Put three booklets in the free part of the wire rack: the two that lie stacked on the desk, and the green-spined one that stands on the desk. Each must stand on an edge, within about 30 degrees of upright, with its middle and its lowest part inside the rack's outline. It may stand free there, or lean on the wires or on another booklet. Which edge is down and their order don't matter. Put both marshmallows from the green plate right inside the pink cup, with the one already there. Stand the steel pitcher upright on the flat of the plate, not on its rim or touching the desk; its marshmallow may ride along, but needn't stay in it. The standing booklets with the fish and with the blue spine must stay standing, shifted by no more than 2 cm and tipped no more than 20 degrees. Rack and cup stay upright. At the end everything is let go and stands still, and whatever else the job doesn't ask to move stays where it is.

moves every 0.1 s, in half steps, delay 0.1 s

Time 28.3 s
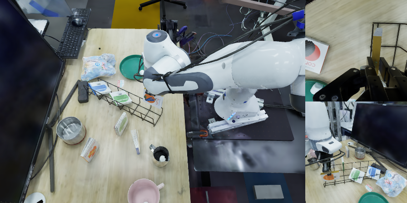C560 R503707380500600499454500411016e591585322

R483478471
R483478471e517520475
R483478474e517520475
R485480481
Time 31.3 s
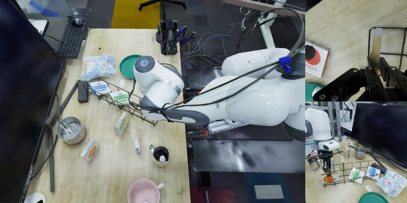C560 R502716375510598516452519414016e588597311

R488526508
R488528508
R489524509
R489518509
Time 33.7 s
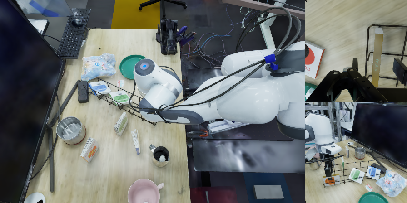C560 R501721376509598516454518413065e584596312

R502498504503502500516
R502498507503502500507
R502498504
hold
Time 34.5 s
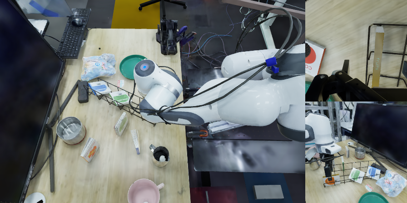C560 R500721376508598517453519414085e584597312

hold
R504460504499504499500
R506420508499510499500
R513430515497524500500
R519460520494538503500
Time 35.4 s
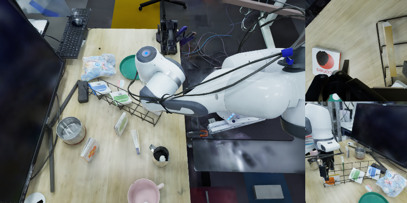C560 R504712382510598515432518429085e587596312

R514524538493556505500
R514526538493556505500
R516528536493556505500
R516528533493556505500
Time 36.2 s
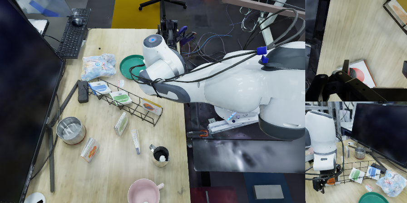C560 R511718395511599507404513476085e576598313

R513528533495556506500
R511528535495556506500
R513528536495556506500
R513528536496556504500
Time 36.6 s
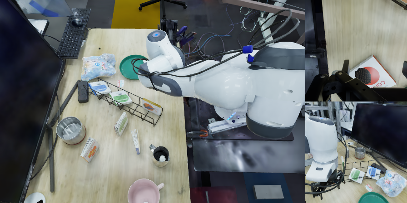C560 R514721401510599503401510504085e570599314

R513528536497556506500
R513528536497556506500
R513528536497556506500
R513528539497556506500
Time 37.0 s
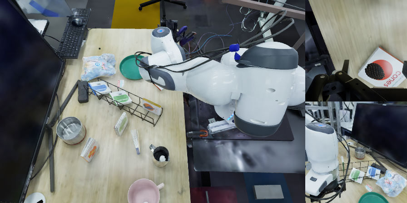C560 R517724407508600501406508532085e564601316

R512530541499556507500
R512530541499556507500
R512530541500556506500
R512528543500556506500
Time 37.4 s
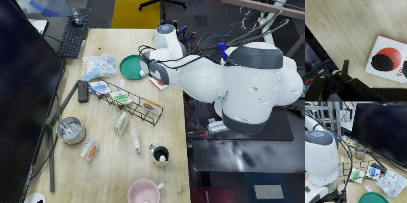C560 R520727413506600499418505557085e557603318

R512528543502554507500
R510528545502554507500
R508528542502552507500
R507526539503546506500
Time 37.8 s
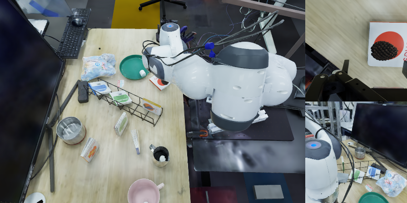C560 R523730419504600499437503578085e552605321

R501522534503540506500
R495516526502526504500
R491514522502522504500
R490514520500520506500
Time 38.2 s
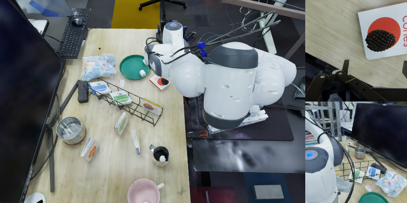C560 R526732423504600499452502588085e547607323

R490516523502522507500
R491516524502522507500
R493516526502524507500
R491514522502518504500
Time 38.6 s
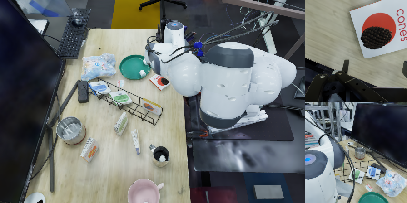C560 R527734425502600500462501592085e546608324

R489512517502510504500
R485510513502506504500
R485510511
R485508511
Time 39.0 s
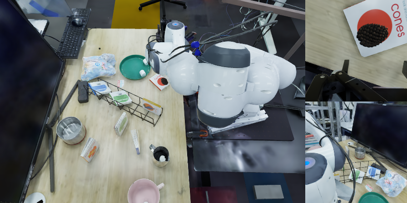C560 R527734426502600500467501594085e544609325

R486508509
R489506509
R493504507
R496502504
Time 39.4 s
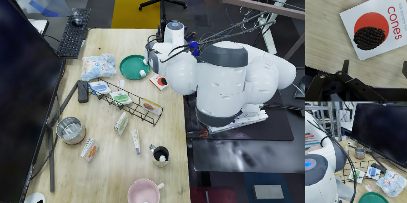C560 R526735427501600500468500595085e543609326

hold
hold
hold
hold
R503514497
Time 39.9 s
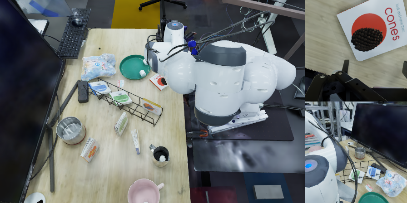C560 R525735427500600500469500595085e543610326

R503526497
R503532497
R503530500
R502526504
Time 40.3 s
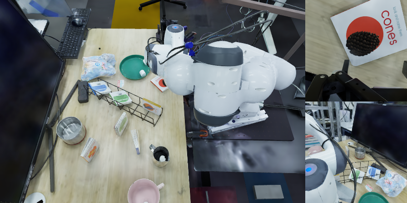C560 R525739426500600500468500595085e542611327

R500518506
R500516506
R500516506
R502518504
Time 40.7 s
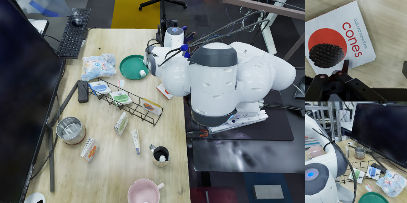C560 R526742426500600500468500595085e540612327

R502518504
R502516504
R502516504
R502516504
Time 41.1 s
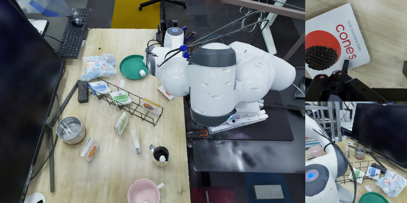C560 R525742426500600500467500595085e539613328

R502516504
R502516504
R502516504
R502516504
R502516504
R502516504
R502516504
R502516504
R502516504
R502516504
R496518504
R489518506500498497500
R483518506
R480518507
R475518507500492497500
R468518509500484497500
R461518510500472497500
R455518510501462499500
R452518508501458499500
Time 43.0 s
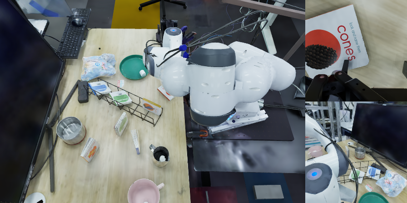C560 R524742426500600500459500591085e539613328

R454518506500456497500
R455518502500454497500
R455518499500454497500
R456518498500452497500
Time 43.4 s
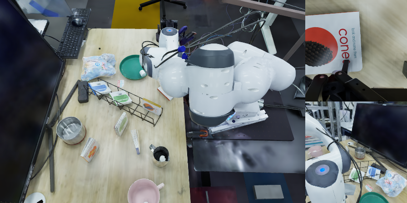C560 R519742427500600500439500579085e539614328

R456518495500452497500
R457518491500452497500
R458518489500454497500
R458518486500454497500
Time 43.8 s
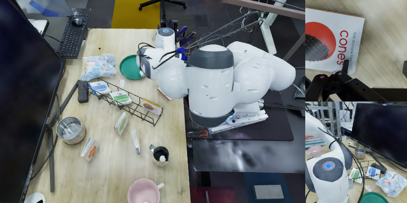C560 R515742426500600500422500563085e539614327

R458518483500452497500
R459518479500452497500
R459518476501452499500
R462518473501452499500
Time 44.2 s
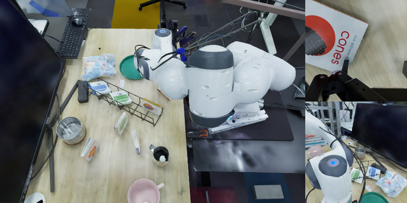C560 R511742425500600500410500543085e539614327

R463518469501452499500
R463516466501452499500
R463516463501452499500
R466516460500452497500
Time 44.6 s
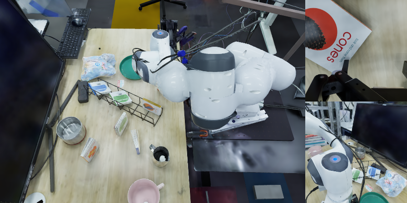C560 R508742423499600501402499521085e540615326

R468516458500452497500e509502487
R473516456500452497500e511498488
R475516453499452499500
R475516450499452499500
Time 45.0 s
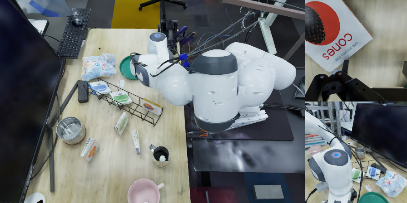C560 R506742420500600502400500497085e541615324

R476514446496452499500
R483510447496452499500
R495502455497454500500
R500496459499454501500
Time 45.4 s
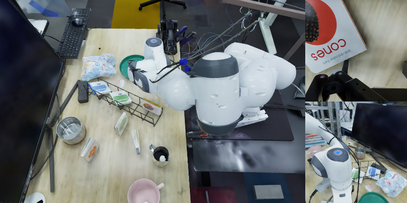C560 R502745414501600501404501473085e543615322

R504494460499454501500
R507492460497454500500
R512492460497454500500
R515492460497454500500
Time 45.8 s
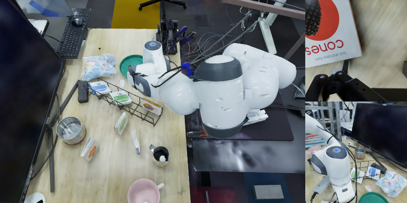C560 R500745410500600502413501451085e545615320

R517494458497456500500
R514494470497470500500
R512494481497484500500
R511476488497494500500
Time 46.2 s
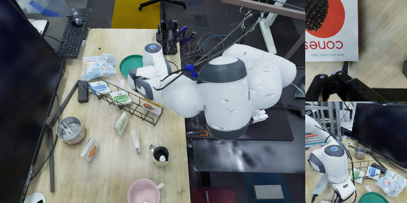C560 R501745407500600501425501434085e547614318

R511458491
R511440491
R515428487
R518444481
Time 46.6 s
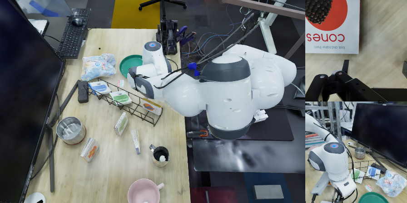C560 R499741408499600503426502433085e549613318

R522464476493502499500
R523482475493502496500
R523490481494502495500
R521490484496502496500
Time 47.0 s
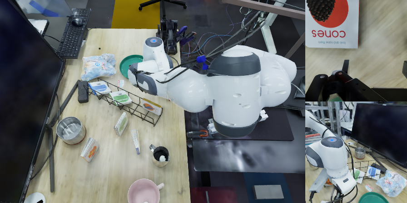C560 R499736407498600502427500432085e552609318

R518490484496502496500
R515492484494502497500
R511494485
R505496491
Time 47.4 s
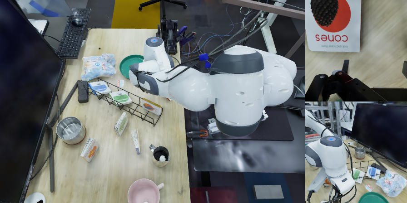C560 R501736406500600502426501432085e553607319

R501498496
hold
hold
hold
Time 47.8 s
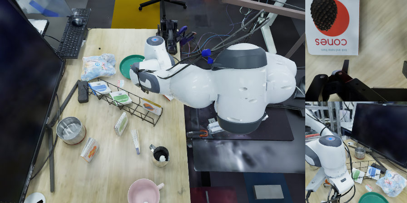C560 R502735405500600499426499433085e554605319

hold
R499502504
R499502504
R499502504
R499502504
R499502504
R509502505503516500500
R520502508501534499500
R530502511501546499500
R536502511503550500500
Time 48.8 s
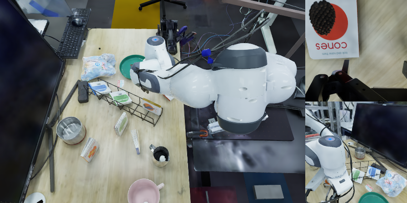C560 R503735405500600499420500440085e554605319

R539500511503552500500
R539498508501554501500
R537498507503556503500
R536498506502556504500
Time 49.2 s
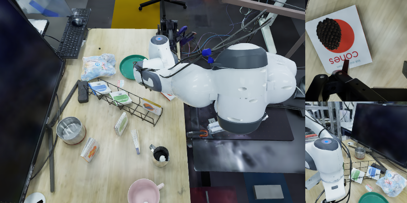C560 R509736407502600499407501463085e554605319

R536498503502556504500
R536496503503556503500
R534496504503556503500
R534496504502556504500
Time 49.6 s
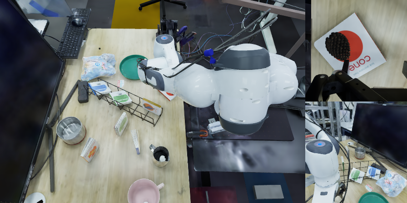C560 R514736408502600500400502491085e555605319

R534498504502554504500
R536498506502554504500
R534496504502556504500
R534496504502556504500
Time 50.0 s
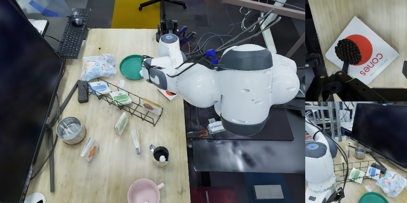C560 R520736409502600500402502519085e556605318

R533496503502556504500
R534496501502556504500
R534496501502556504500
R533496503502556504500
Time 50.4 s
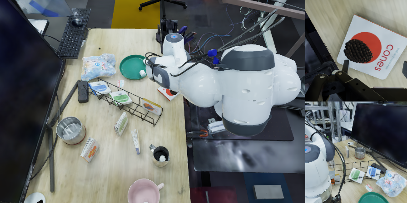C560 R525736411502600500411502546085e557604318

R533496503500556506500
R533496503500556506500
R531496501500552506500
R527498500500546506500
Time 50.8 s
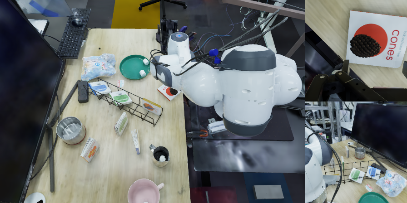C560 R531736412503600500428502569085e557604318

R521498498500540506500
R511498497500528506500
R510496495500526506500
R510496495500526506500e513482507
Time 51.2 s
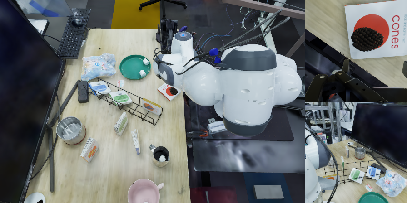C560 R535736413503600500442501581085e557604318

R513496495500528506500e512480508
R513496495500528506500
R507496495499520507500
R500496494499512507500
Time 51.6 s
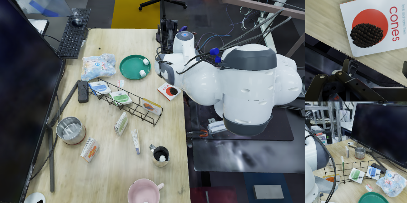C560 R537736413503600500453501588085e557604318

R495496493499506507500
R495498493500504506500
R495498493500502506500
R495498493500502506500
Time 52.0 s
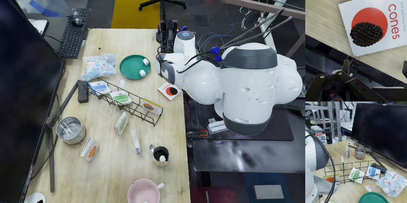C560 R537736413503600500455501589085e557603318

R496498496500502506500
R499496499
hold
hold
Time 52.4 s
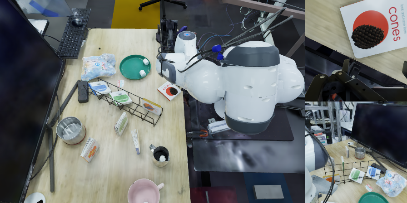C560 R537735412501600499456501590085e558602318

hold
hold
hold
hold
